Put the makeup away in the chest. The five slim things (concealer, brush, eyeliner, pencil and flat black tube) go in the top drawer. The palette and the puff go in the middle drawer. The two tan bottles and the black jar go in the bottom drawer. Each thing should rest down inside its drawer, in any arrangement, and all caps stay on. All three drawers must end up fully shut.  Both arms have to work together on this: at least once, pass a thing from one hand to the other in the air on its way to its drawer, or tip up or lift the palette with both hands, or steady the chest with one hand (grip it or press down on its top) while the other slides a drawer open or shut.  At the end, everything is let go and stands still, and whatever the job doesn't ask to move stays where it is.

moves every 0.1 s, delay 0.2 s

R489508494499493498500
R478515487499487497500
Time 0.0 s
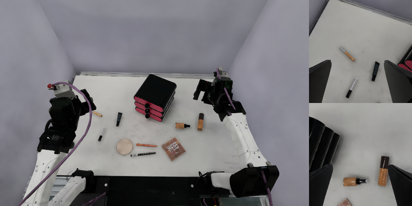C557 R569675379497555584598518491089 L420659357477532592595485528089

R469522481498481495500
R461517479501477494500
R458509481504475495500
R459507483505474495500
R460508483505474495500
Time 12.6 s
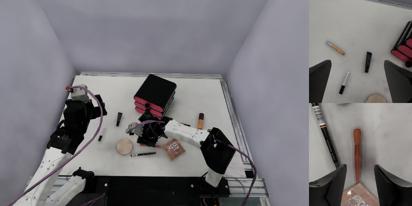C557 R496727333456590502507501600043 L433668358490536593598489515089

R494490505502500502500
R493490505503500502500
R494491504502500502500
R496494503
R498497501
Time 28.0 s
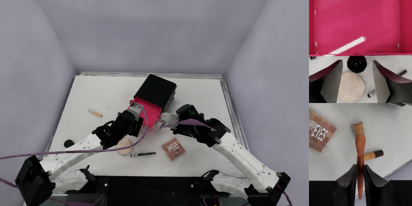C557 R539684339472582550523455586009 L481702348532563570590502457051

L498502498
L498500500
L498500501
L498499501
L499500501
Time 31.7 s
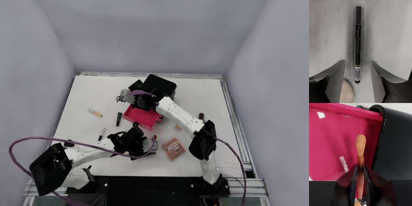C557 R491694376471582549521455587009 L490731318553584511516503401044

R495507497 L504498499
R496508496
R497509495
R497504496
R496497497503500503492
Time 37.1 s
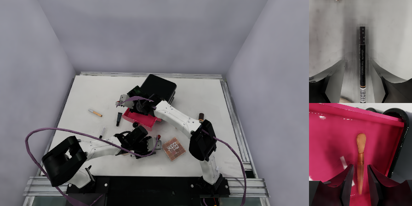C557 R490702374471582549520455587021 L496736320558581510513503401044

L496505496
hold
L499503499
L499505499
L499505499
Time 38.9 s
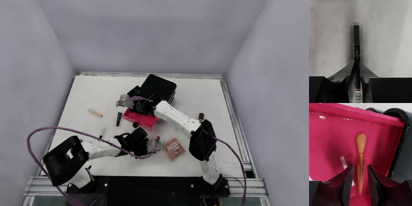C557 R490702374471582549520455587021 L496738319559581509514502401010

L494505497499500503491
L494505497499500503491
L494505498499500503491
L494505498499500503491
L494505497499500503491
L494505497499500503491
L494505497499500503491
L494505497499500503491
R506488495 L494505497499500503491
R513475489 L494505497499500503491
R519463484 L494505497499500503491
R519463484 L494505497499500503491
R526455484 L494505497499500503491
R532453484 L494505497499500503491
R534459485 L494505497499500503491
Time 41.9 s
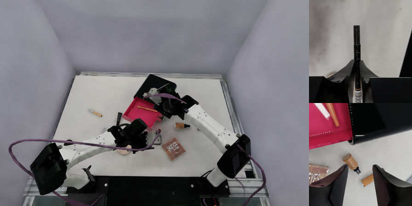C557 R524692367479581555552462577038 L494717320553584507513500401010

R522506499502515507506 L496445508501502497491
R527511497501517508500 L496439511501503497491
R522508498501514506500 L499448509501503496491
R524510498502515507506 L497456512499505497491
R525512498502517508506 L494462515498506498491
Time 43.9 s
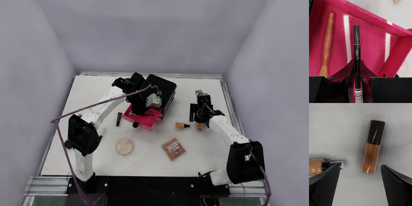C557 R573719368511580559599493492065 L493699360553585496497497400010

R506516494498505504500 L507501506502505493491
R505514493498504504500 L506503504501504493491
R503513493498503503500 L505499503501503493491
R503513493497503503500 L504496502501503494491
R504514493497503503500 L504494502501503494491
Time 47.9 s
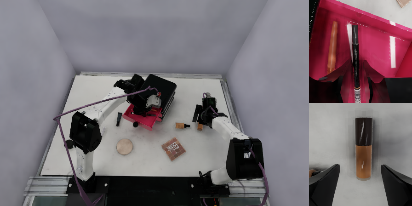C557 R579726367513581557597501476065 L495704363559580494490500401021

hold
L509480495
L518460491
L505460485
L488476477
L464503472494498505500
L454511474493498505500
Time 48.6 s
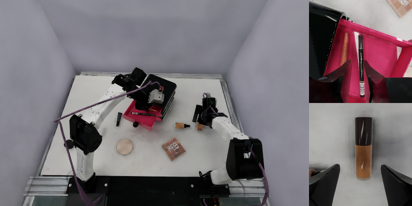C557 R579726367513581557597500476065 L499690363563578498489507401021

L451513480495499504500
L453512483497501503500
L455513481497502502500
L457514480496503501500
L457514479497505505500
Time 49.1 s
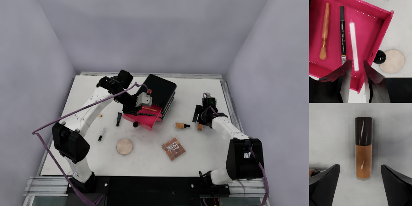C557 R579726367513581557597500476065 L481689355560580499493504400021

L457514480498507508500
L457515479499510515506
L452517479500511521506
L448519479501512526508
L444520480502512528500
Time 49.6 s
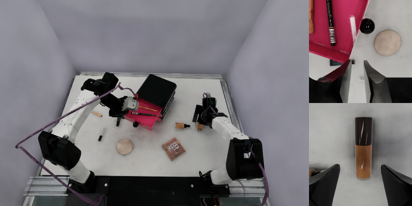C557 R579726367513581557597500476065 L467688350554584499488507401026

L441521481502513530505
L440521483502513531500
L439522486502512531505
L439523488502512531500
L439524492502512531505
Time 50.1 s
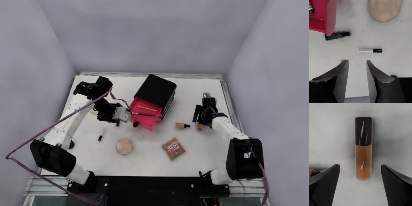C557 R579726367513581557597500476065 L451690346532595502474511404032

L440523495503513532500
L442525502503513531505
L443527508504513531500
L448530517503509524505
L453533522501507518500
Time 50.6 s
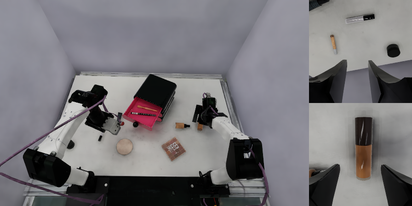C557 R579726367513581557597500476065 L432695342502600507460507409038

L463535530500505512500
L470539533498504508500
L481544536496504507505
L486546536496503506505
L491545535496503505500
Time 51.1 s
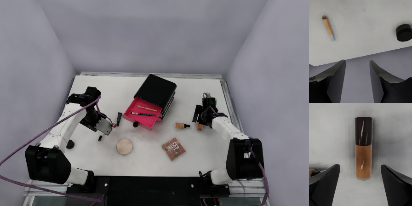C557 R579726367513581557597500476065 L419703351489599512455506411042

L493543536497502505500
L494540537498502504500
L494537540499501504500
L494526530500501504500
L493525527500501504500
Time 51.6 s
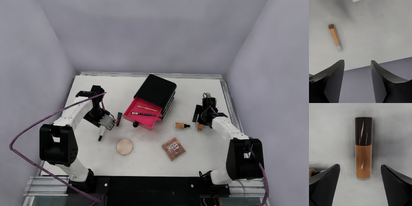C557 R579726367513581557597500476065 L418716363489599509453502412046

L493524523499501504500
L493526523498501504500
L493524517497501504500
L493522513497500504500
L493519511497500504500
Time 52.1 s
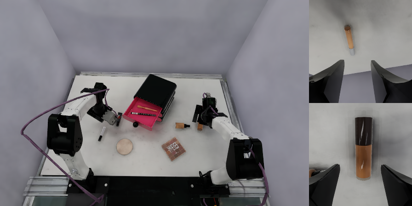C557 R579726367513581557597500476065 L419722373489599511453504412046

L493519512498500505500
L492521509497500505500
L492521507497500505500
L493519507497500504500
L493518508497500504500
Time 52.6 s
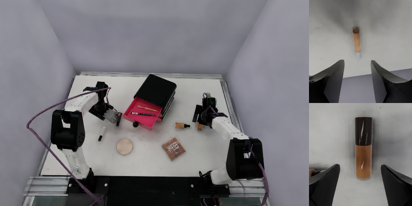C557 R579726367513581557597500476065 L419726377489599511452505412046

L493518507497500504500
L492518504496500504500
L492516501496500504500
L492515499496500504500
L492514499497500504500
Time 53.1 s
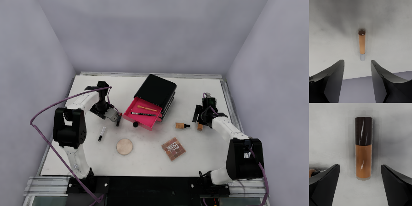C557 R579726367513581557597500476065 L419727380489599511453505412046

L492514498496500505500
L492514498496500505500
L493513498496500504500
L494508498498501503500
L496502500
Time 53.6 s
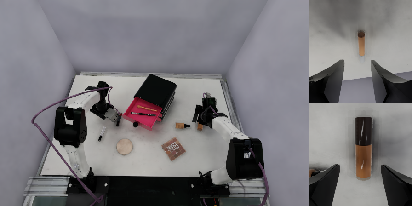C557 R579726367513581557597500476065 L418730380487599509453502412046

L498499500
hold
L501500498
L501500497
L501500497
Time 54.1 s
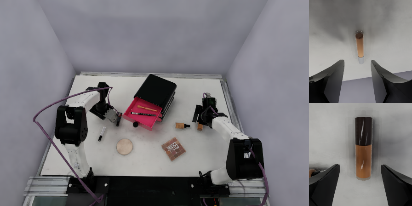C557 R579726367513581557597500476065 L417731381485598509452501412046

L500505497
L498510498499499499500
L497514498
L495517500
L496516499
L498519498
L500519497
L500520497
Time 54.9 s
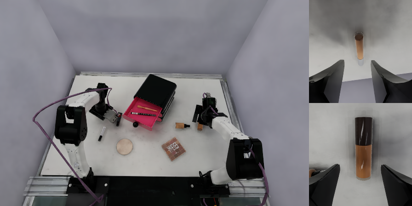C557 R579726367513581557597500476065 L415733381485598510453502412046

L500518497
L500517497
L500517497
L500516496
L500515496
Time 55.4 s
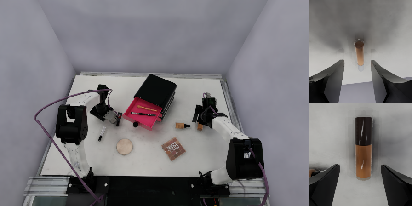C557 R579726367513581557597500476065 L415736381485598510452502412046

L500514496
L500513496
L500512496
L500511495497499499500
L500510495
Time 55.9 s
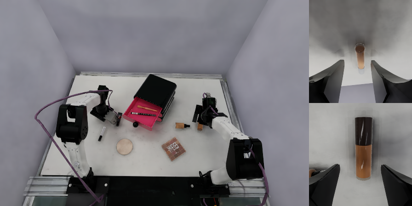C557 R579726367513581557597500476065 L415738382485598511452502412046

L500510495
L500510495
L500509495
L500507496
L501503498
hold
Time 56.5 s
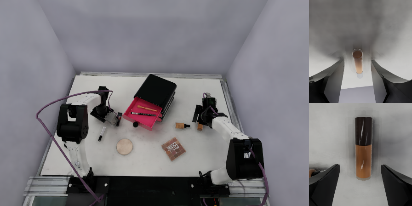C557 R579726367513581557597500476065 L415741381485599508453500412046

L501501500500500499460
L501501500500500499460
L501501500500500499465
L501501499500500500488
L501500499500500500488
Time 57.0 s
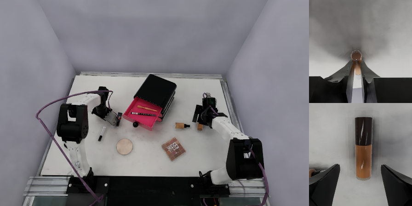C557 R579726367513581557597500476065 L415741381485599508453500412012

L501500500500500500488
L501500500
L501500500
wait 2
L504478504503498496490
L507455509506495492490
L512433517510493488490
L516413524514491486490
L511423522513493490490
L516425516512492490490
L521430508509492489490
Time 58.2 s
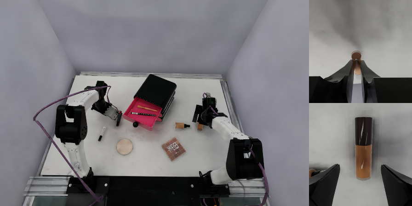C557 R579726367513581557597500476065 L418729385494599514458510410013

L531432504510492488490
L538430502512491488490
L545439495512493489490
L547444492511493489490
L545450491512493489490
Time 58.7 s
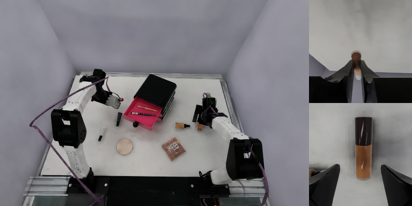C557 R579726367513581557597500476065 L426711389503597523468523408013

L542453491512492489490
L542456491513492490490
L543459490513492489490
L544465489512492490490
L543469488512492490490
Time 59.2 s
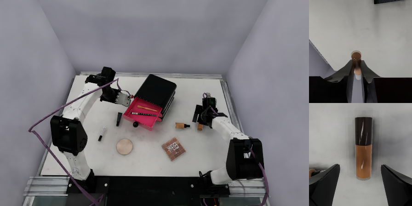C557 R579726367513581557597500476065 L443700385511594531476533409013

L543470489511493492490
L542470489510494494490
L540469491509494496490
L539468491509494497490
L538465492509494497490
